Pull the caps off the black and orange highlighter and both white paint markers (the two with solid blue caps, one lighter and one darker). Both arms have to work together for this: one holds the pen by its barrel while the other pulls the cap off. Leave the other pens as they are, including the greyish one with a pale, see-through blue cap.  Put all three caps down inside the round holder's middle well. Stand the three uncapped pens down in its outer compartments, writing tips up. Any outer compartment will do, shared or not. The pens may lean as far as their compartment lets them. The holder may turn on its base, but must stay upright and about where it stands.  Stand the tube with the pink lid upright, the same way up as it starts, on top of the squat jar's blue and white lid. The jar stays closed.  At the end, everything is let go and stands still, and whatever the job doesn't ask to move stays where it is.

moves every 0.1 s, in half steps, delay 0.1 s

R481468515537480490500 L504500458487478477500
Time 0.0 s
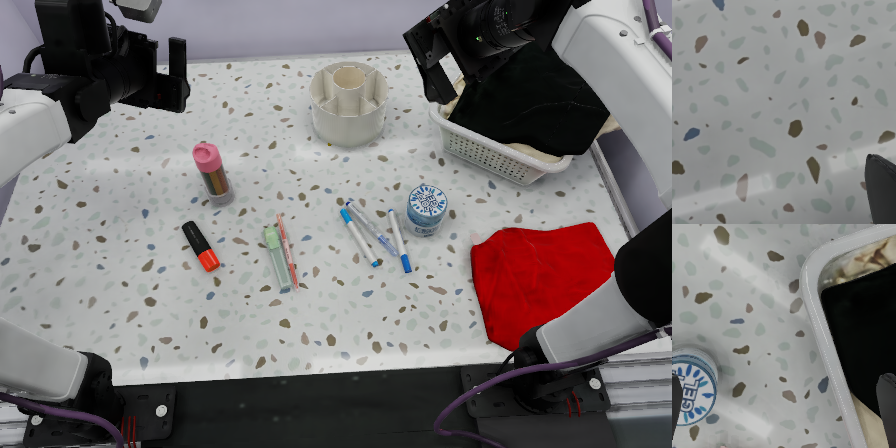C559 R538615382470573561577482561087 L429628395512547587597511480087

R460436530571460480500 L507500418475458454500
R435428512602440470488 L520502373468442436489
R410410497622426467488 L531496350468436428489
R399414476632424464482 L541524344466438432485
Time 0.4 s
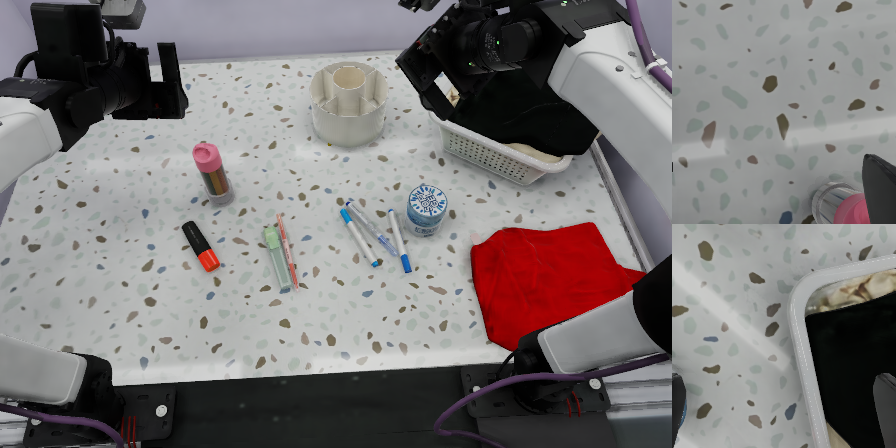C559 R534617380464564568563462568080 L430628384508555583600493496081

R398418468638428464490 L539560350458440437492
R396430464640436464483 L534600360449442451488
R394436456640442464489 L530618366444444461493
R397436450638452466483 L527624375443450475490
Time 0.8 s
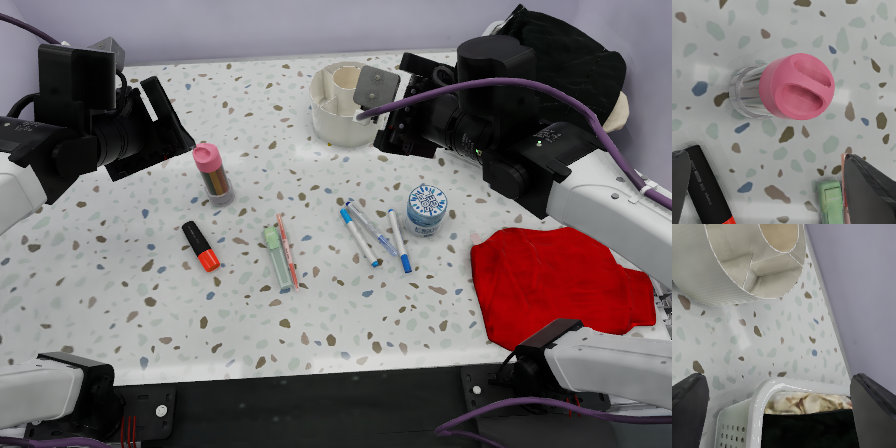C559 R519619371443534575524420555060 L437635362506568574592467523066

R399434442636458470490 L523624385443454485494
R405446438622464473484 L520618405446462497492
R411464439610470474490 L517620419448470507495
R431484450579476481489 L515598445459484512495
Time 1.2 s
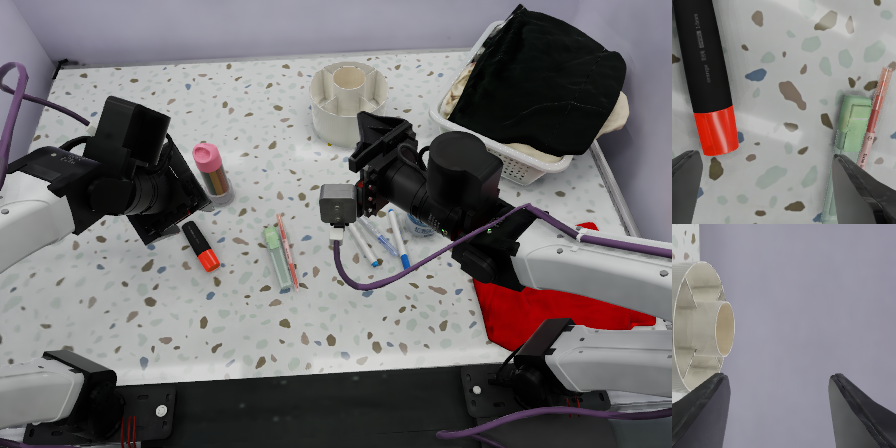C559 R503624361427512567494401511042 L443654346501585552584470546056

R446498461553482487495 L512570465471494510500
R473478478534492498500 L503532486488496507500
R485462487526496508500 L498512494496498506500
R494458494517498511500 L498504498
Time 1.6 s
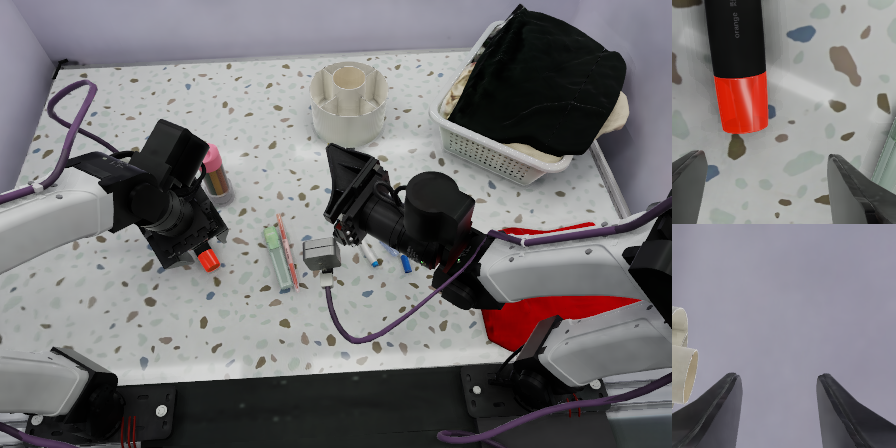C559 R495630356421508561481402489035 L445664340497592538583481552053

R498466494513500511500 L498502498
R498476494510498509500 L498502498
R498480494508500506500 L496502498
R496484494506498506500 L496502498
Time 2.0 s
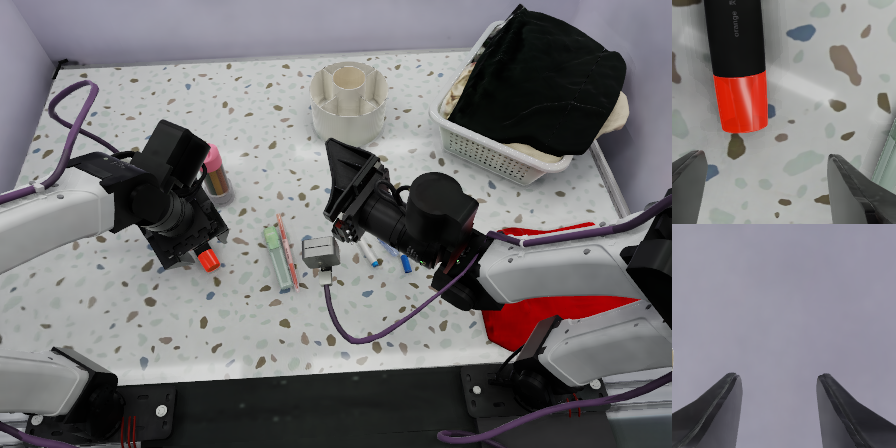C559 R495627356421504561484403485035 L445665340497592538583481552053

R496488496 L496502498
R498494498 L496502498
hold
hold
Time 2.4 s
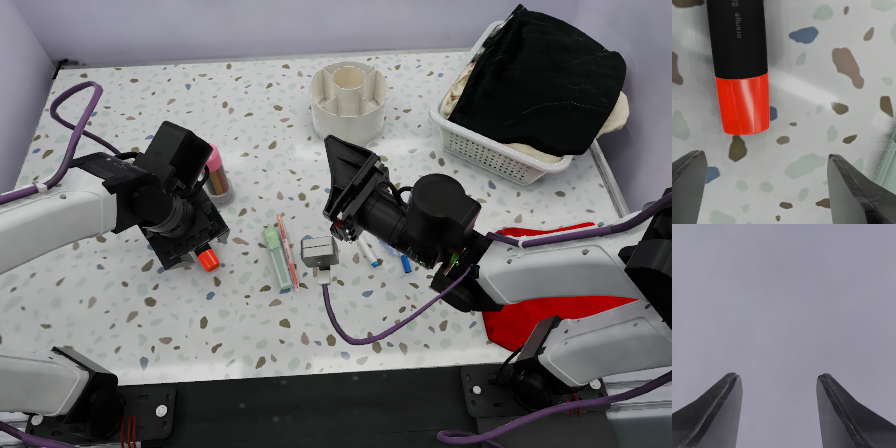C559 R495624355420500561486403482035 L445665340495592539583482552053

hold
R500504500
hold
hold
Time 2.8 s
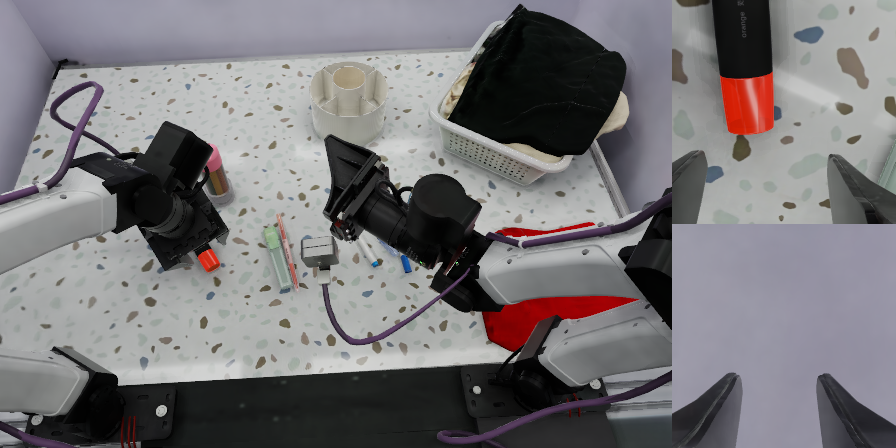C559 R495624355420500561486403482035 L445665340495592538583483553053

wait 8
L498518504492498504500
L496538508484496507500
L496550508477496511500
L497544514481496509500
L499526514488496505500
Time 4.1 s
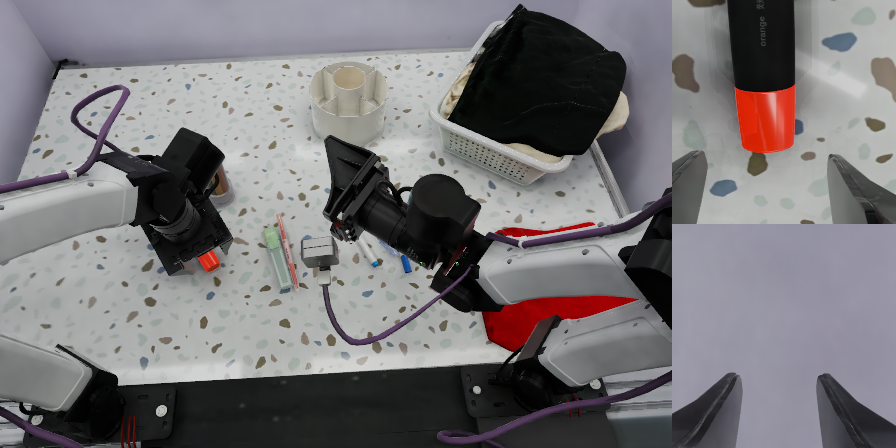C559 R495625355420500561486403482035 L444672339490595528584493554053

L499518514492496504500
L499512514494496502500
L499510512
L499506512498496500500
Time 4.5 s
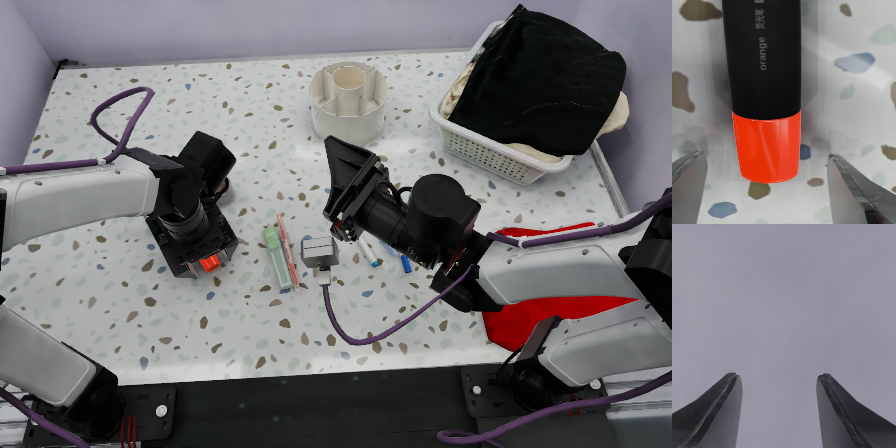C559 R495625355420501561486403482035 L444677339486597522584499554053

L499504512498496500500
L499504512498496500460
L499504514498496500460
L497502510498496500460
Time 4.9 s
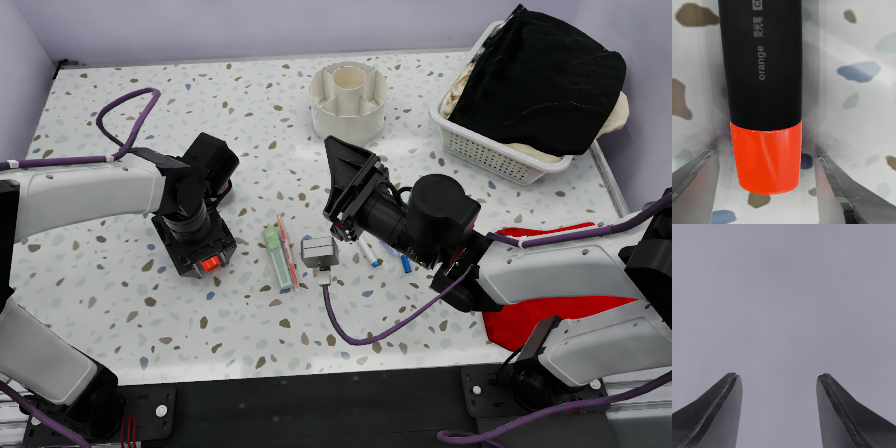C559 R495625355420501561486403482035 L444678339486597520584501554034

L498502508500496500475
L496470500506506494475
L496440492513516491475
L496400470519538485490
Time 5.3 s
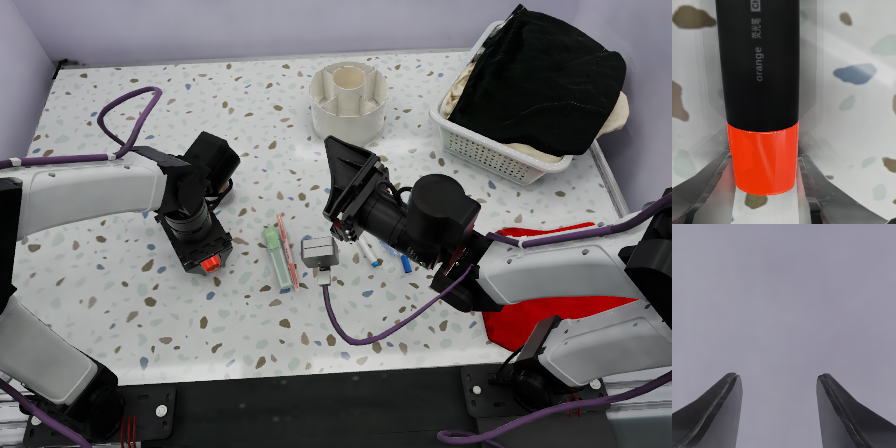C559 R495625355420501561486403482035 L445677340486597521584501554026

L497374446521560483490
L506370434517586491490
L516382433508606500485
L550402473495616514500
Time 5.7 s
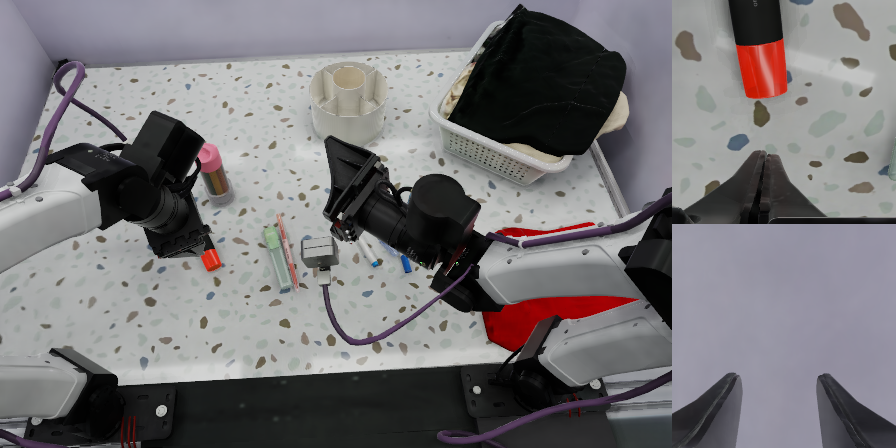C559 R495625355420501561486403482035 L445657336501592538594486531000

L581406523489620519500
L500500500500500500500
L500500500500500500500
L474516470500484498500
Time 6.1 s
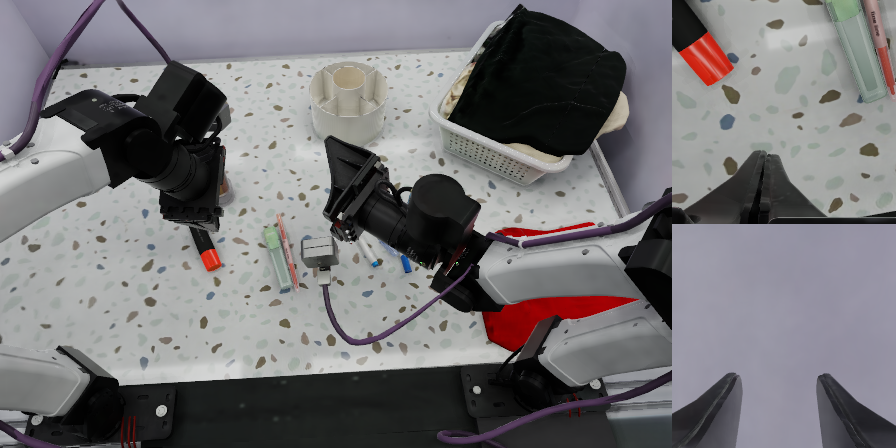C559 R495625355420501561486403483035 L452648336509593534600493494000

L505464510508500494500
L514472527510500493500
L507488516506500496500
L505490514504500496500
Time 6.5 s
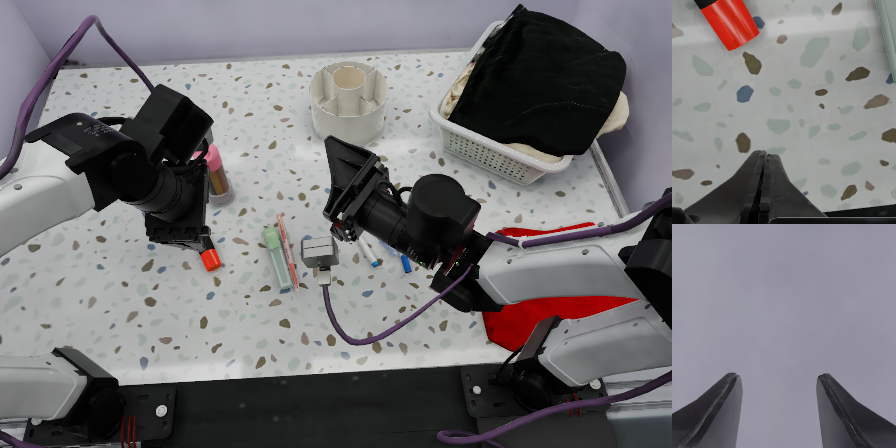C559 R495625355420501561486403483035 L449648333508594534600493498000

L507490514504500496500
L512496561519464483516
R500496500 L520504603532430470516
R500496500 L508534609530412468540
R500496500 L490564596520406471527
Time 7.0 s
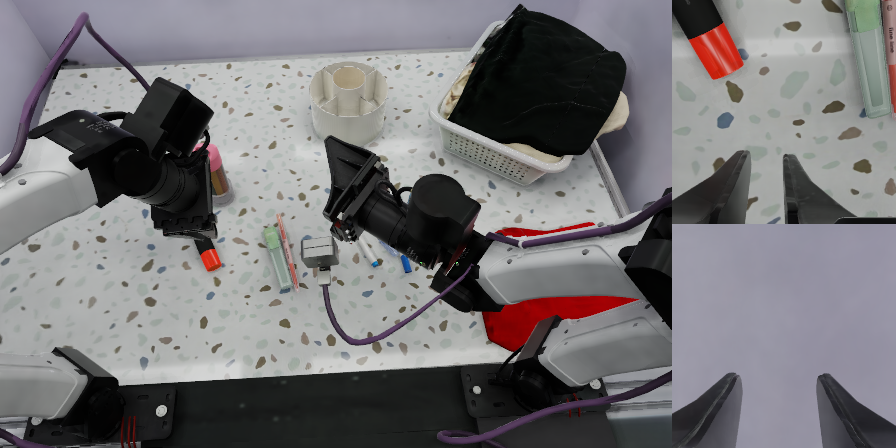C559 R495625355420501561486403483035 L451648340508590542598486511018

L475580543501434484530
L472574506490458495513
L480546495492478498509
L486526493496488500500
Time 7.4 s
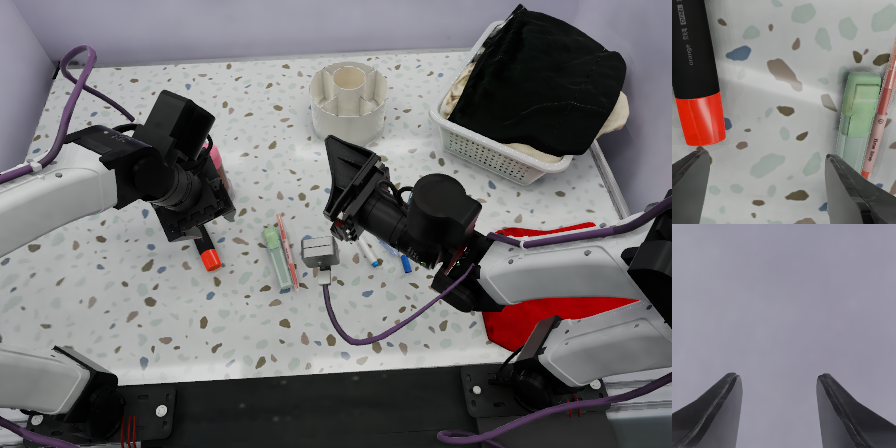C559 R495625355420500561486403482035 L449658347501590543589480541052

L490518497498492500500
L490516495498494500500
L488516495498494502500
R498496500 L488516493498494502500
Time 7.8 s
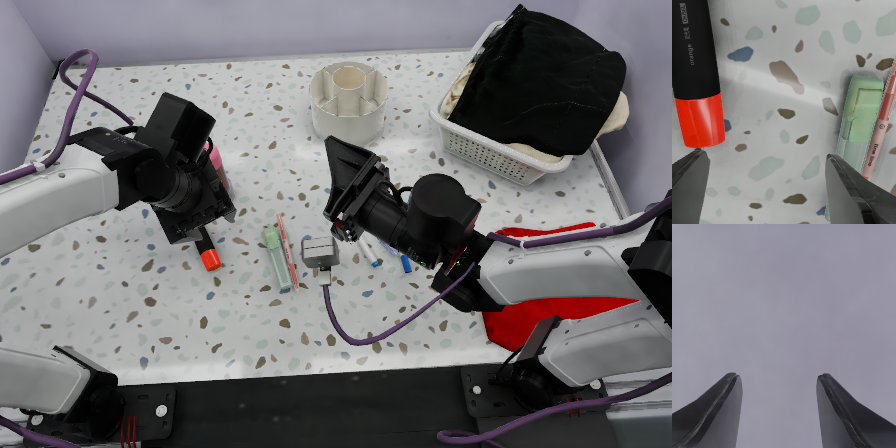C559 R495625355420501561486403483035 L449658347501590543588479542052

R498496500 L488516493
R500496500 L492510498
R500496502 L496504500
R500496502
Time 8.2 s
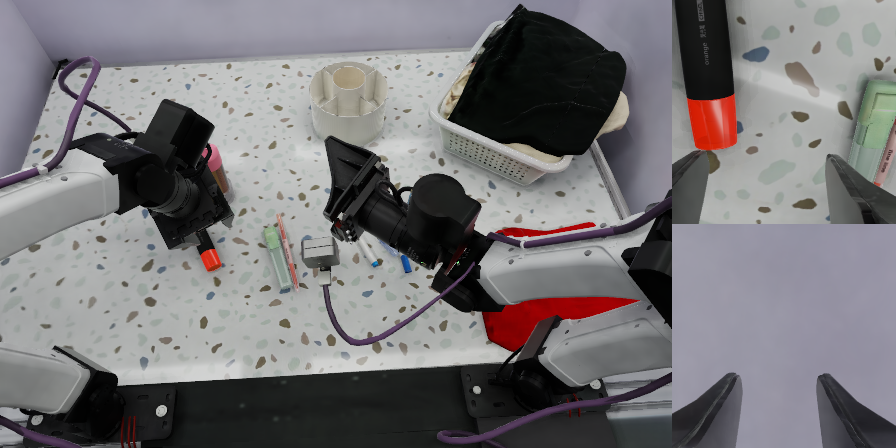C559 R495625355420501561486403483035 L448660346499591542587480544052

hold
hold
hold
hold
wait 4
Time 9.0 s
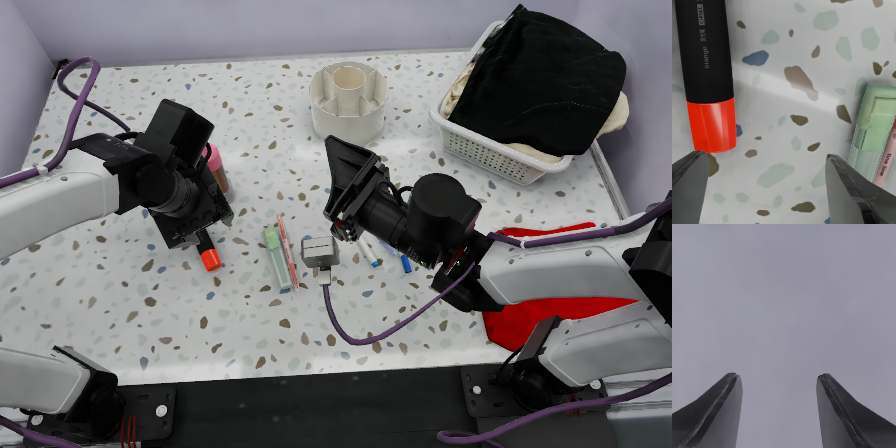C559 R495625355420501561486403483035 L448660347499590543587480545052

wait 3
L495518490494500504500
L489538481486500505500
L486554473479500509500
L484562471477500511500
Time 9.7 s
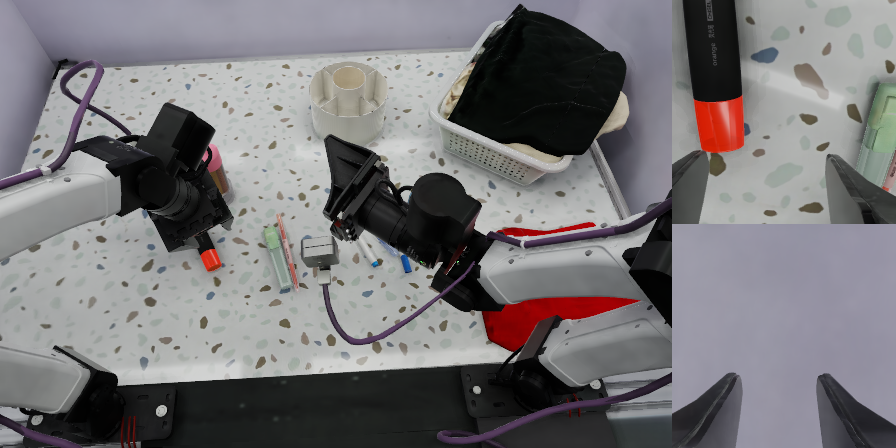C559 R495624355420501561486403482035 L447663345497592540588483545052

L487556477477500511500
L491550485479500509500
L496542494484500507500
L498534498486500507500
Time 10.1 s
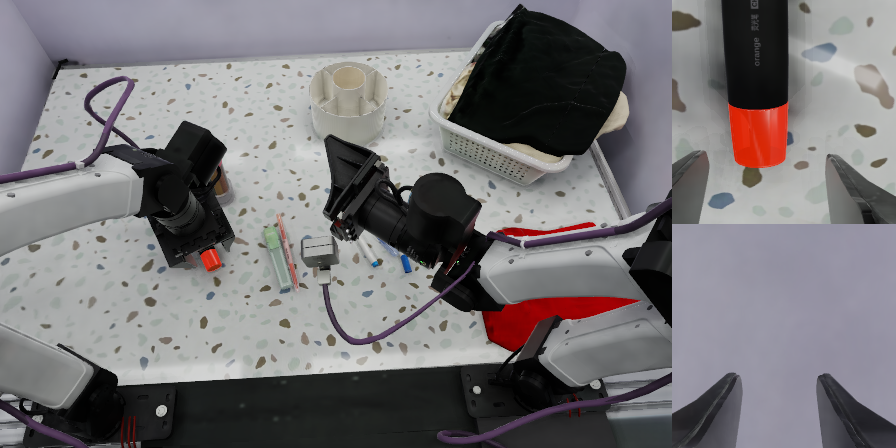C559 R495624355420501561486403482035 L445672341491596528588494547052

L500522502490500503500
L502512506494500502500
L504504508496500502500
L505502512
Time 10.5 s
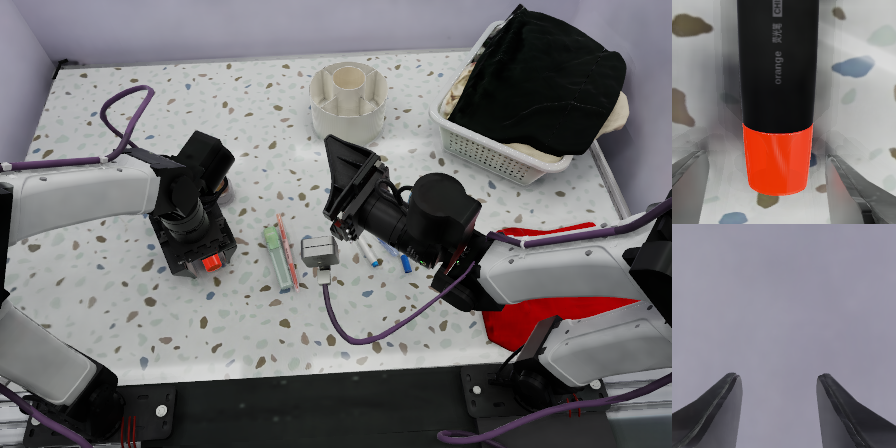C559 R495624355420501561486403482035 L444678339488597521588501547052

L505502512498500500460
L505504512498500500460
L502504508496500502460
L500502504496500502475
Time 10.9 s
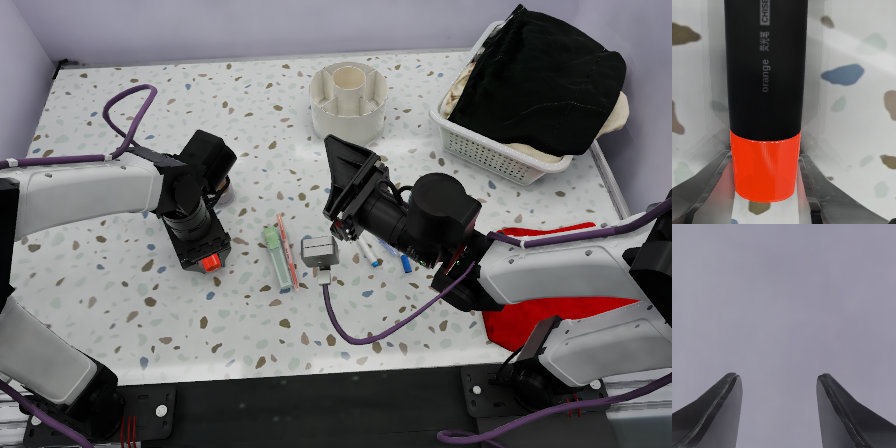C559 R495624355420501561486403482035 L445678340488597522588500547026

L500502504496500502475
L500502504496500502475
L500502504
L500502504
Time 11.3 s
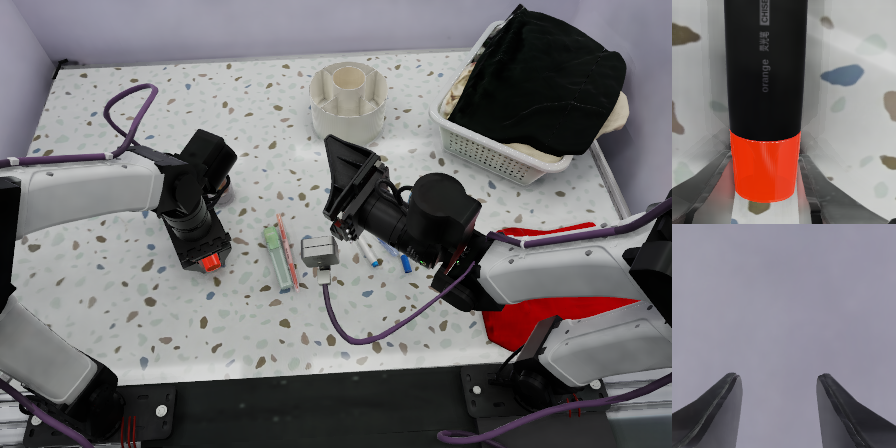C559 R495624355420501561486403482035 L445678340488597521588501547026

L500502502
L500502502
L500504502
L500502502
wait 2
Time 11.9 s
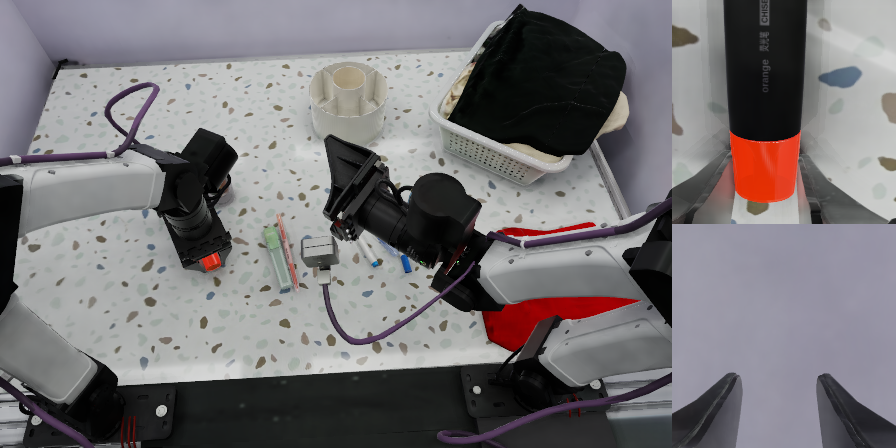C559 R495624355420501561486403482035 L445678341488597521588501547026

hold
L498472492504510496490
L497440484510518493490
L498400462517540489490
L500368440521558485490
L510362430517582491490
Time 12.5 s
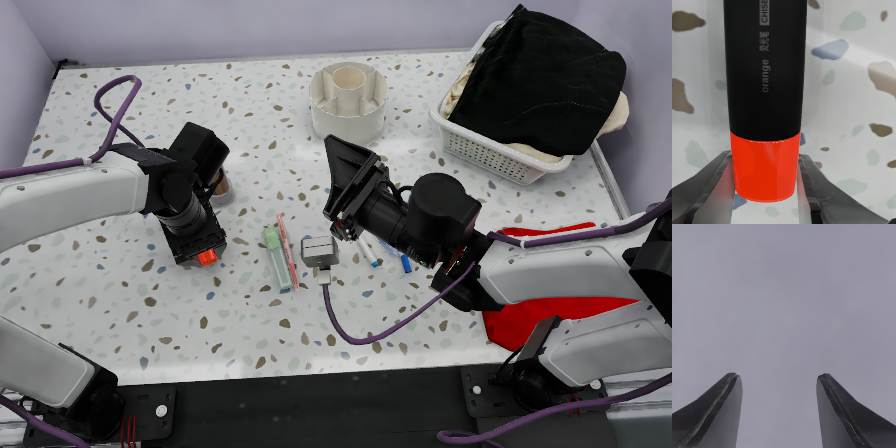C559 R495624355420501561486403482035 L444670340493595529591495540026

L520374427508600498490
L554396467493612512490
L585400515487616517490
L609404559489610515490
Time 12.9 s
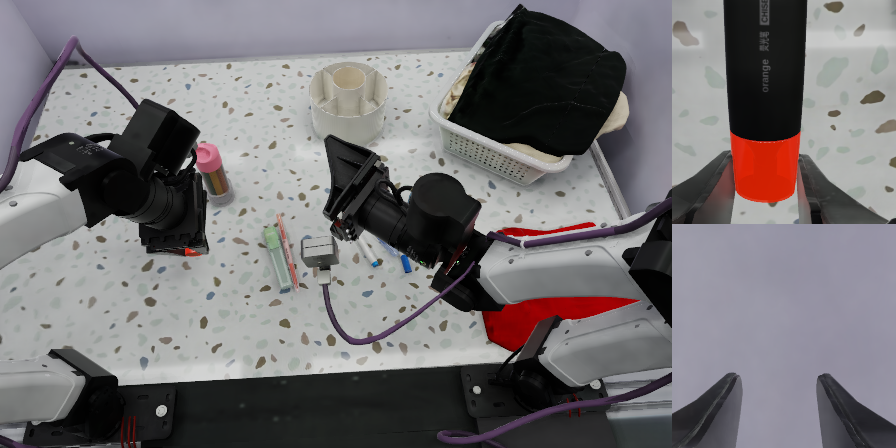C559 R495624355420501561486403483035 L448650335508593537600491500026

L614412569493606514490
L606416564502594508490
L604404568510584501490
R483504511500500498500 L591410561516558493490
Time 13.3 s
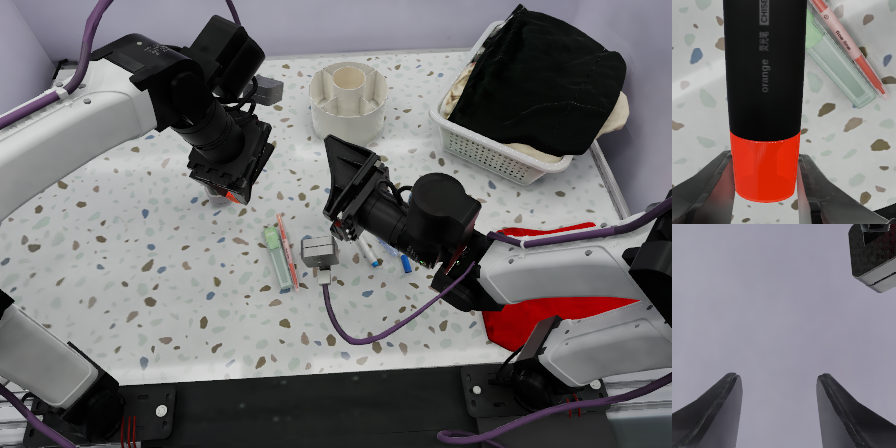C559 R495624355420501561486403483035 L465638351516594531590499457026

R465508524498500496500 L577420553519536489490
R456502531 L547450521513520491490
R460492530 L528466500506514492490
R479488517 L519480489502512494490
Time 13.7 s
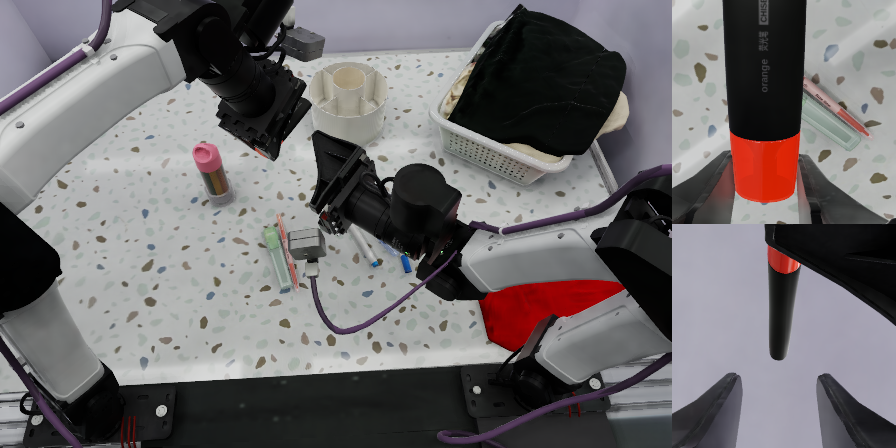C559 R489625360420503560484403484035 L475628361523590536583501444026

R492492508 L517482489500510496490
R500504500 L517482489500510494490
R500508500 L517482489500510494490
R500508500 L517484491500510494490
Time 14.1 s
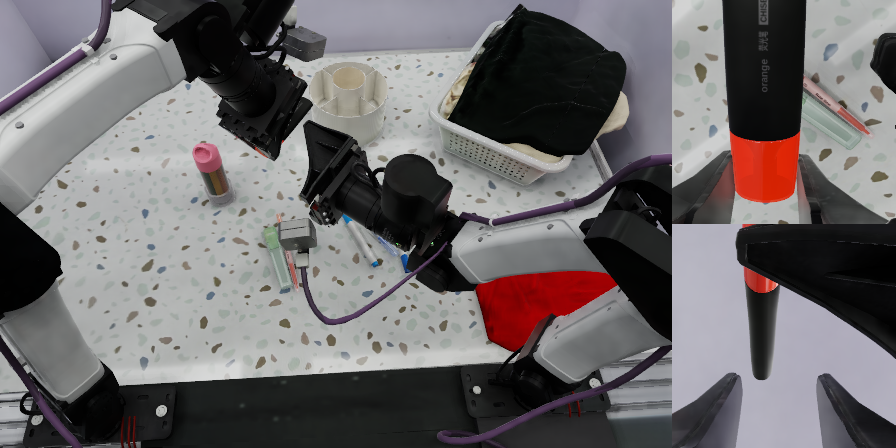C559 R488623361420501561486403483035 L475628360524590536582501443026

R500508500 L512486493500506496490
R500508500 L506490494
R500506500 L502494496
R500504500
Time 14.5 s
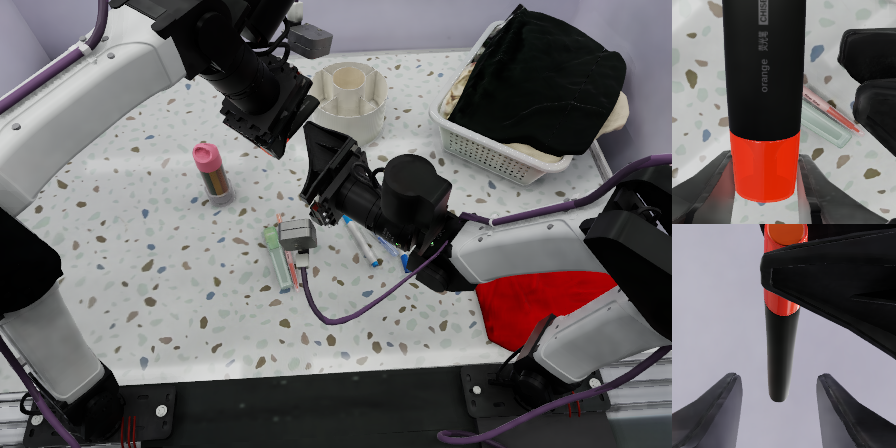C559 R488624361420502560485403483035 L477626359527590535580500440026

R502504500
hold
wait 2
R481500513
R460502526
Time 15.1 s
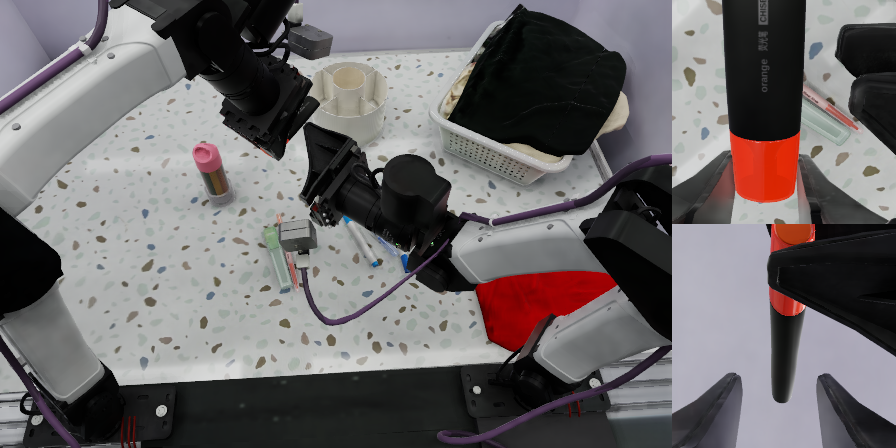C559 R488624361420503560484403484035 L477626359527590535580500440026

R448494533
R448484533504500504500
R469478516504500506500
R482482505
